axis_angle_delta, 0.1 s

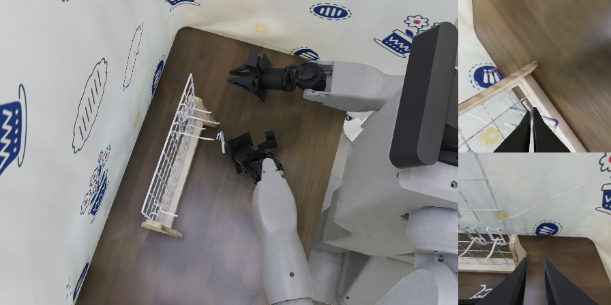R 447 -223 271, 92 6 -38, 5 -100 -4, 20. L 419 -94 114, 57 -41 -72, -43 59 -68, 3. Camera 311 264 1431, 7 -24 -97, -96 -28 0

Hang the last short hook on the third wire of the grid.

right position: 0.0 0.0 0.0; gripper: 2.0
left position: 1.5 2.8 2.0; rotation: -0.99 0.00 0.12 12.6; gripper: 0.0
